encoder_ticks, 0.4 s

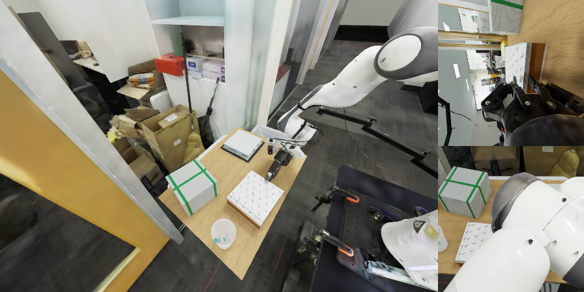R joints -46 58 13 -110 51 112 108, 458 -46 105, 13 93 -34, -5 -33 -94, 40. Camera 389 406 753, 44 -56 -70, -81 -58 -5
1521,2708,2195,795,2627,3321,3273,40

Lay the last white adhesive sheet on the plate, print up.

1522,2714,2194,800,2626,3321,3272,0
